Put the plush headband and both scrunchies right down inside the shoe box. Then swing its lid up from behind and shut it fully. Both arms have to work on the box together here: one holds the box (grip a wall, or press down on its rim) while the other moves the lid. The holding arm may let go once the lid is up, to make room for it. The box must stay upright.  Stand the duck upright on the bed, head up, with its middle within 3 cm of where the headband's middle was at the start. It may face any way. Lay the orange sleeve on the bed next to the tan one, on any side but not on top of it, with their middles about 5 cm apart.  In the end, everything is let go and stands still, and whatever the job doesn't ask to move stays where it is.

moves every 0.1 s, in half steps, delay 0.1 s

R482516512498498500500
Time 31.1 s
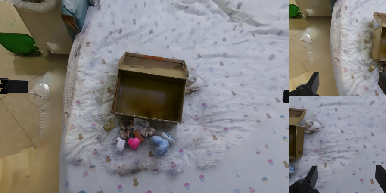C562 R597621312503587549600500493087 L420618321503586550600499494088

R430562541489496505500
R354628569480492509500
R285690573470488511500
R347638540479490507500
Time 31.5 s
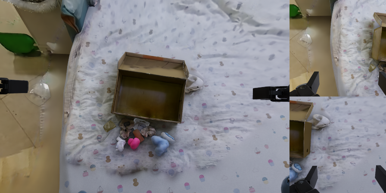C562 R575641323497592539600504497087 L420618321503586550600499494088

R330658511474490504500
R304692478471490501500
R330668476475492500500
R356656448478494495500
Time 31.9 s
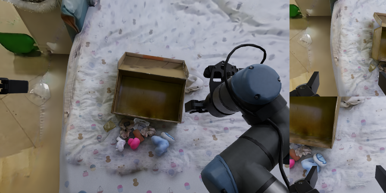C562 R541673321495597522600505503087 L420618321503586550600499494088

R367656424478494493500
R355684399473492488500
R419612427484496492500
R467550467493498496500
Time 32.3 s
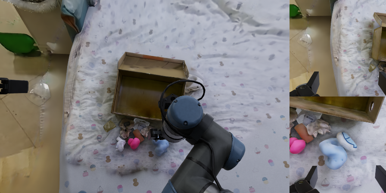C562 R521699307499600509600500506087 L420618321503586550600499494088

R492512492
hold
hold
hold
R500512502502502500486
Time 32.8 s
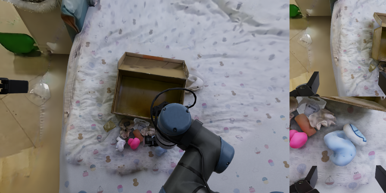C562 R520701306500600508600500506087 L420618321503586550600499494088

R499524502502502500486
R499532504500502500488
R499532504500502500500
R499532504
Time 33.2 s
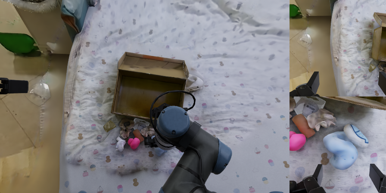C562 R519706307500600509600500505073 L420618321503586550600499494088

R499534504500504500500
R499524504
R501524504
R500526502
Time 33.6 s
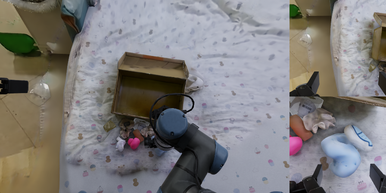C562 R519710308500600509600500503073 L420618321503586550600499494088

R500534502
R500532502
R501530504
R501526504
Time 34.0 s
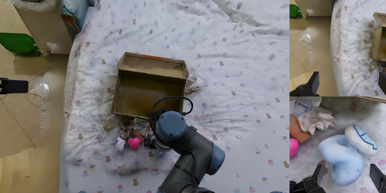C562 R519716308500600509600500503073 L420618321503586550600499494088

R501520504
R500512502500500500460
R500504500500500500460
R500502500500500500460
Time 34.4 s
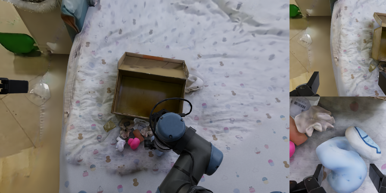C562 R519719308500600509600500503055 L420618321503586550600499494088

R500500500500500500460
R500500500500500500460
R500500500500500500460
R500500500500500500460
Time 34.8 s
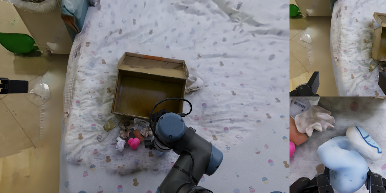C562 R519719308500600509600500503048 L420618321503586550600499494088

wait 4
R500476500
R500454500
R498418500
R498402500
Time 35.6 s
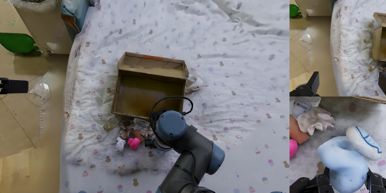C562 R520712308500600508600500503048 L420618321503586550600499494088

R498398511504492499490
R501408522507484496490
R502430534511472495490
R503446538513466493490
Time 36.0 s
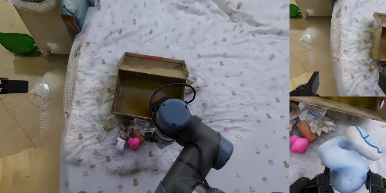C562 R520695311501599512599498512048 L420618321503586550600499494088

R504458542513460493490
R504458544514460490490
R502458545515460492490
R502458545515462492490
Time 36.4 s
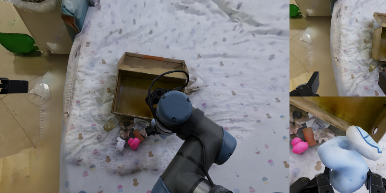C562 R521688319502598521593490537048 L420618321503586550600499494088

R503456547513460493490
R503456547515460492490
R503456547515460492490
R503456547515462492490
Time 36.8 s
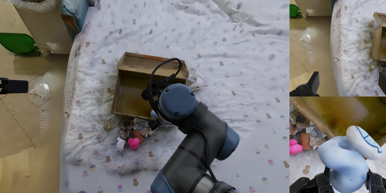C562 R521681327500595530580482558048 L420618321503586550600499494088

R503472530509476494490
R501486512503490497490
hold
hold
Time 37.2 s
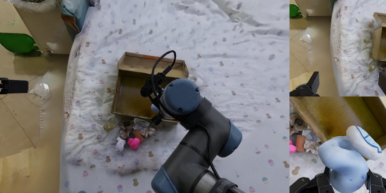C562 R521677331500594533573477565048 L420618321503586550600499494088

hold
hold
R498504509502498500490
R494524526502492500490
R490552552504484499490
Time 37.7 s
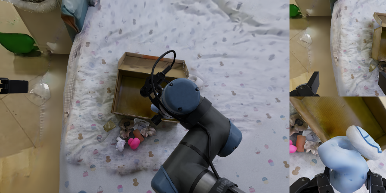C562 R521678332499594534571477566048 L420618321503586550600499494088

R492582572505478497490
R499600584509474494490
R508608586509472494490
R517608580508470492490
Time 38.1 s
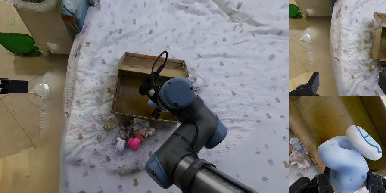C562 R520694347496592538560472575048 L420618321503586550600499494088

R522600567508474492490
R524584550509480494490
R518554531505488497490
R509526512501494498490
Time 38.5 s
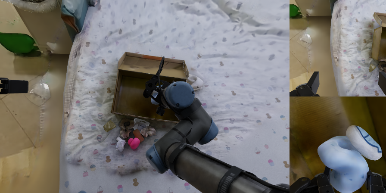C562 R524709357493590542548466581048 L420618321503586550600499494088

R502508501
hold
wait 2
R500510502
R499518504
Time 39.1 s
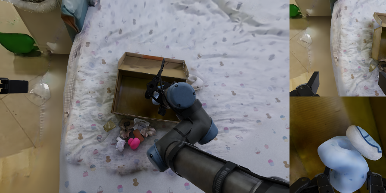C562 R524710358494591542547465581048 L420618321503586550600499494088

R499518504
R501514504
R500506502500500500516
R500504502500500500516
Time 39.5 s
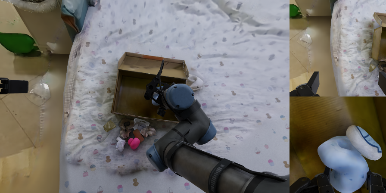C562 R524713358494591542547465581048 L420618321503586550600499494088

R500500500500500500516
R500500500500500500510
hold
hold
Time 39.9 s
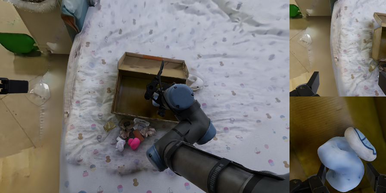C562 R524713358494591542547465581064 L420618321503586550600499494088

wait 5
R503484493
R503466485
R502440483
R501426487
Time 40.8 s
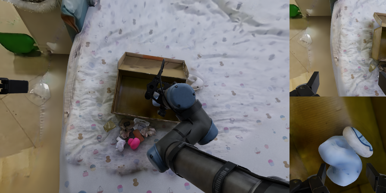C562 R524708356494591542547465581064 L420618321503586550600499494088

R494414483496494501494
R484410477494490499494
R470414460489482498494
R463422449489480496500
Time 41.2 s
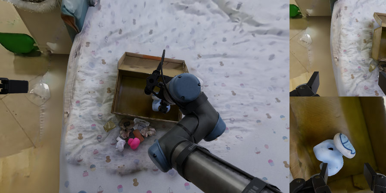C562 R522692352492592538542468585057 L420618321503586550600499494088

R472454461491484498500
R488480484498494499500
hold
hold
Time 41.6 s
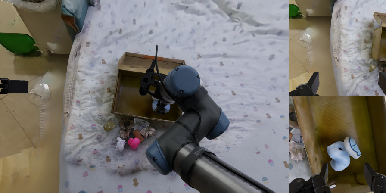C562 R519686347491593534536471589057 L420618321503586550600499494088

hold
hold
R495506495500494498500
R483522479503478493500
R470544458508456484500
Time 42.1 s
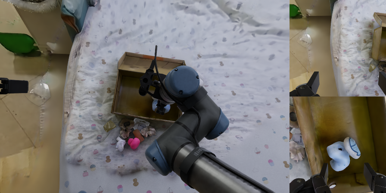C562 R517687346491593534531470590057 L420618321503586550600499494088

R461564437512438474500
R457572424515426470500
R460574417515420468500
R468570415515420468500
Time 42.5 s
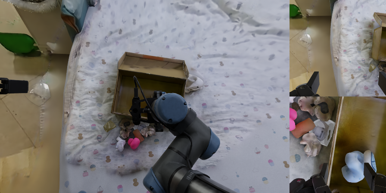C562 R510700333491592539484460590057 L420618321503586550600499494088

R478558425513428470500
R488544439513442476500
R495528462509462486500
R498514482504484493500
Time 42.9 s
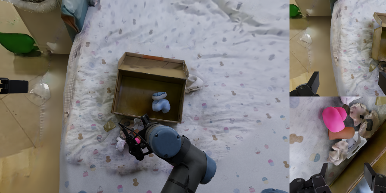C562 R507708321489590542445459573057 L420618321503586550600499494088

R499504496
hold
hold
hold
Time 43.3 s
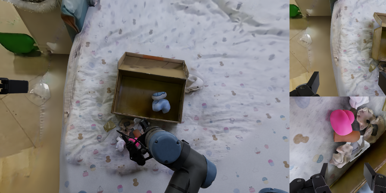C562 R507709321489590542443459572057 L420618321503586550600499494088

R497508505498492490500
R496516507495484479500
R492520510495478470500
R494520510495480470500
R492522510496480472500
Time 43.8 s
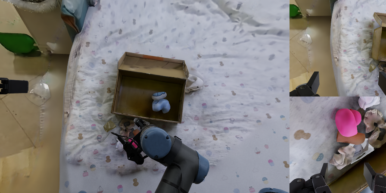C562 R506712322499592539430471566057 L420618321503586550600499494088

R494524510496480472500
R496528511498488482500
R498530511500494492500
R501530512
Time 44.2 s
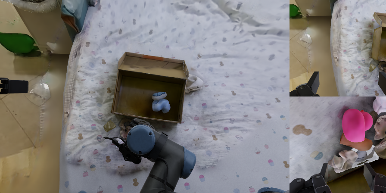C562 R505717324507592538422481560057 L420618321503586550600499494088

R503530514
R505532513
R502522508
R501516506
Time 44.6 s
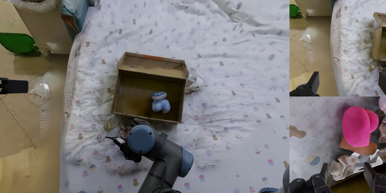C562 R505722326507592538422481559057 L420618321503586550600499494088

R503514505
R501512506500500500460
R500506502500500500460
R500500500500500500460
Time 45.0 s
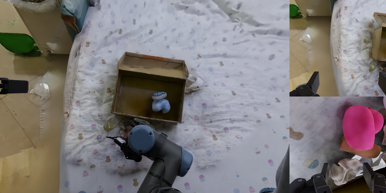C562 R505724327507592538422481559039 L420618321503586550600499494088

R500500500500500500461
R500500500500500500463
R502500500500500500463
R502500500500500500463
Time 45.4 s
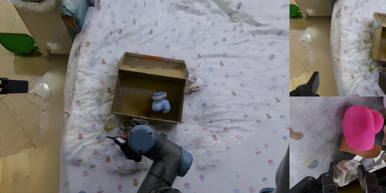C562 R505724327507592538422481559037 L420618321503586550600499494088

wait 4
R500478500
R500454500
R498422499
R498408499
R497404503500506502490
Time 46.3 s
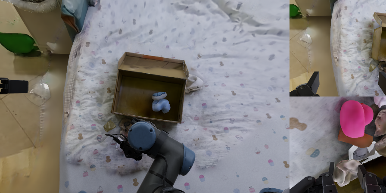C562 R505712327507592538422482559037 L420618321503586550600499494088

R494410510503512503490
R493436516505526505490
R496458517507534504490
R496474519508540506490
